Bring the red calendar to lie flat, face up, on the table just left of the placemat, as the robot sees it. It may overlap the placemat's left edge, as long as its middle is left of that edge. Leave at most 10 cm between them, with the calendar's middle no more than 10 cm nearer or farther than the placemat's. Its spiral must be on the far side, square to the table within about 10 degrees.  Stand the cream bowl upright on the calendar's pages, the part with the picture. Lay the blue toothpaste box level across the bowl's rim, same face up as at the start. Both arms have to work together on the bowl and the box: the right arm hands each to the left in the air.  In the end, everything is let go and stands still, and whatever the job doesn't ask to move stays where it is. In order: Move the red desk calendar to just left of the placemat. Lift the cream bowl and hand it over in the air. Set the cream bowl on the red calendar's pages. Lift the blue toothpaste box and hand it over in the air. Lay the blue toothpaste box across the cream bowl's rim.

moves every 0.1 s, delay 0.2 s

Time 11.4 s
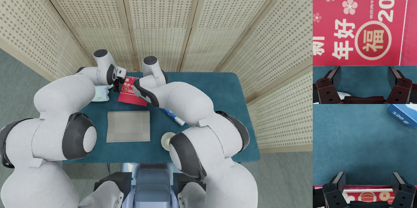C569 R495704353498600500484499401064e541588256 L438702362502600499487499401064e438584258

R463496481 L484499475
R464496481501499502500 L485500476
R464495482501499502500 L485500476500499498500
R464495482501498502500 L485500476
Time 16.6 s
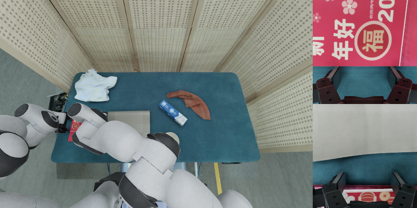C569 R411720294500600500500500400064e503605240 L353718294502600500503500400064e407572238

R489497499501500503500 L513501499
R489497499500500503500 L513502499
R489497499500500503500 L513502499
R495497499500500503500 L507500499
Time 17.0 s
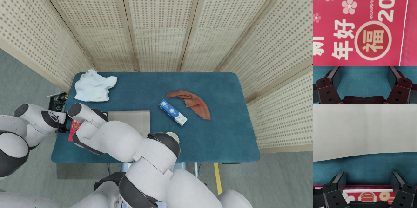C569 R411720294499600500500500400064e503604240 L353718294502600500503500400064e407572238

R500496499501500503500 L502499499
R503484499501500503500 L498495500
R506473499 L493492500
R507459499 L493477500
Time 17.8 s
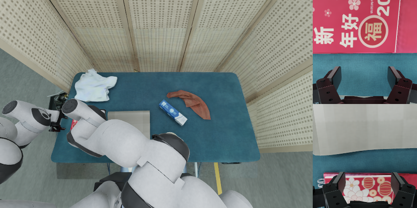C569 R413703294497600501501501400064e508592238 L350708295504600500503500400064e408568233

R528488493500491501500 L512477500499495500500
R533495491500489501500 L520482500499493499500
R534497491501488501500 L524486500499491499500
R535498491501489502496 L527491501499490500500
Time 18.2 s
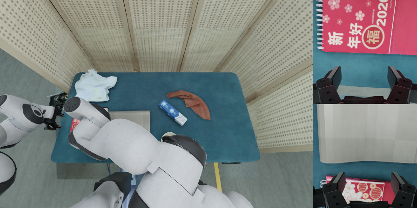C569 R423696292496600501512501401064e516582235 L354696296504600500509499400064e414562227

R535497490501489501500 L529492502499489500500
R535496491501489501495 L530492502499489500495
R534496491501489501500 L529492501498489499495
R535498490501488501500 L529492501498489499495
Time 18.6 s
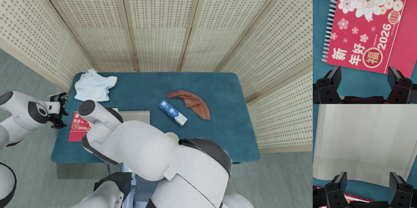C569 R437695290495600501529503404060e524573233 L365692297505600499524498403063e419559223

R535498490501488501500 L529493502499489499500
R534497491501489502500 L530493502499490500500
R534497491501489502500 L531493501499490500500
R534497490501489501500 L530492502499489499500
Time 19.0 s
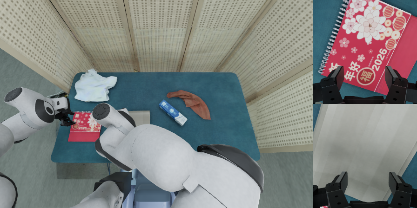C569 R451695287494600502546505411058e532566229 L377689299507600498540495408057e423557220

R534497490501489501500 L529492501499489499500
R534497490501488501495 L529493502499489499500
R535498491501488501495 L531493502499489499500
R535498491501489501495 L531493502499489499494
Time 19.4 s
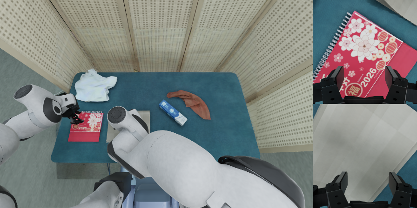C569 R465694284492600503560507420057e540561223 L390686300508600497554494416057e427555216

R534497490501489501500 L530492502499489499494
R535497490501489501500 L530492502499489499495
R534498490501489501500 L530493502499489499500
R534498491501489501500 L530493502499489499500
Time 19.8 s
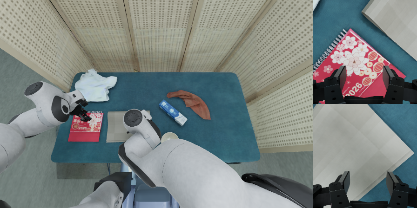C569 R479694281490599502573509432052e545556217 L403683302509600497567492426051e430553213

R534498491501488501500 L530493502499489499500
R535498491501488501500 L530492502499489499500
R535498490501489501500 L530492502499489499500
R534498491501489501494 L529493502499489499495
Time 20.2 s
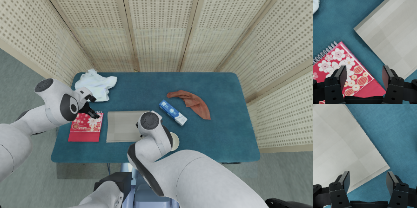C569 R493693278489599502584511446052e549553209 L415681304511599497578490439050e433553211

R534498491502489501494 L530493502499489499495
R535499491501489501494 L530493502499489499500
R535499491501489501500 L530493501499489499500
R534498491501488501500 L530493502499489499500
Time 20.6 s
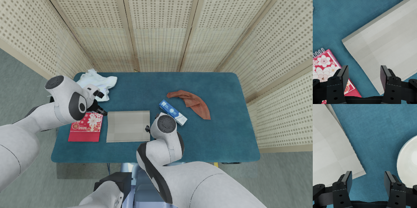C569 R507693275487599502591513462046e553551200 L428678306512599498587488453045e435552209

R534498490501488501500 L530493502499489499500
R534498489501489501500 L530492503499489499500
R534498490501489501500 L529492502499489499500
R534498491501489501500 L529492502499489499494
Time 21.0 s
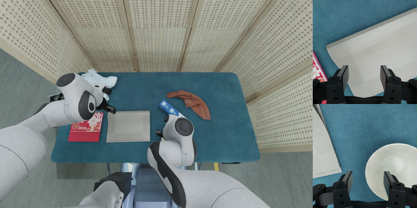C569 R521692272486599501597514479044e556550193 L440675307513599498594487468045e437552207

R534498491501489501500 L529493502499489499494
R521499494501493500500 L517495501499493499500
R517502494500496500495 L515496501499494499500
R517505495500495500495 L515496501499493499500
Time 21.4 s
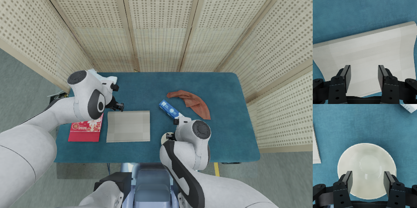C569 R533692270484599500599516493044e560550188 L451672309514599499597486482038e439552207

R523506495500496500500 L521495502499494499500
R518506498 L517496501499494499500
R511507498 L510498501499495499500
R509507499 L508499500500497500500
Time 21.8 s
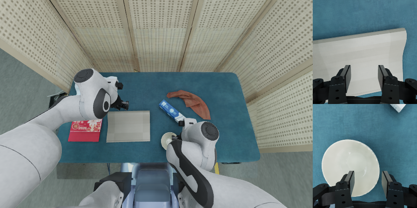C569 R541694268484599500599516500039e561550187 L459670310515599499599485492038e440552206

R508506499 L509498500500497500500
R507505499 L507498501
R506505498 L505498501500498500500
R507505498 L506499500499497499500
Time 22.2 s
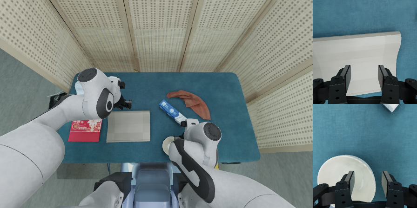C569 R545696269484599500599516500039e562550190 L462670310515599500599485497038e441552207

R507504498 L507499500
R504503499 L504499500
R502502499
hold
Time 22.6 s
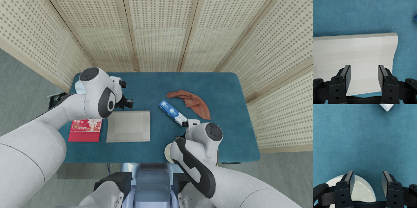C569 R547698268484599500599516500039e562550192 L464669311516599500599484500038e441552207

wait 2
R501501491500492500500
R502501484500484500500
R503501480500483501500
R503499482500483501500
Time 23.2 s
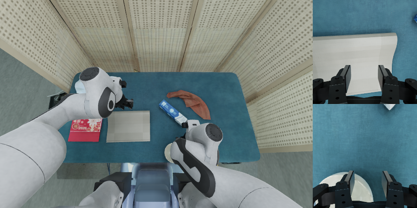C569 R547698266485599498598515509039e562550192 L465669311516599500599484500038e441552207

R502501483500483500500
R502502483500484500500
R501508488500490500500
R500512492501495500500e467502508
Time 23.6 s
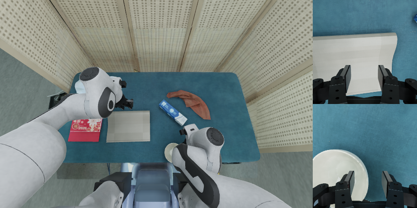C569 R548699259485599494593516534039e562550187 L465669311516599500599484500038e441552207

R499512495e482501512
R499510498
R500508500
R499508500
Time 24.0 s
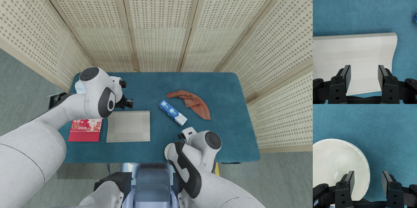C569 R548703256485599493590516540039e552551190 L465669310516599500599484500038e441552207

R499508499
R499507499
R499507499
R499504500
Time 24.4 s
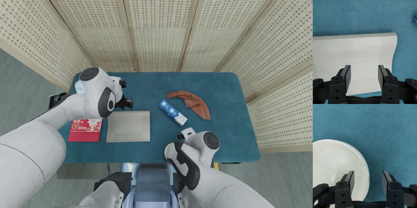C569 R547706256485599493590516540039e553551195 L465669310516599500599484500038e441552207

R500502500500499500461
R500500500500499500461
R500500500500500500463
R500500500500500500473
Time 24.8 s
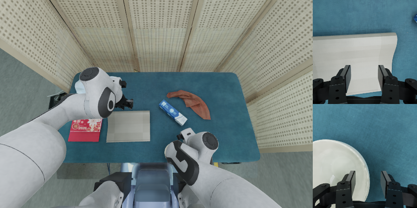C569 R547708256485599493590516541036e554551198 L465669310516599500599484500038e441552207

R500500499500500500483
R500500499500500500493
R500500499500500500495
R500500499500500500495
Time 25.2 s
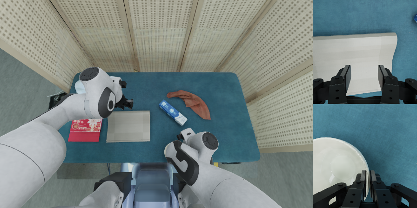C569 R547708256485599494590516541005e554551198 L465669310516599500599484500038e441552207

R500500499500500500495
hold
R501483500
R501466500
R499457502
R498462502
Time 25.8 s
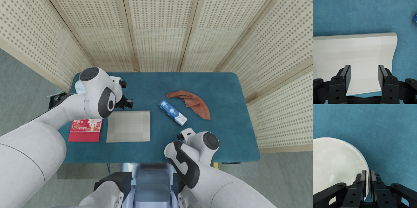C569 R547704256485599494590516541005e552551193 L465669310516599500599484500038e441552207

R491476509499503500495
R487483516499504500495
R481491522499504500495
R479495525499505500495
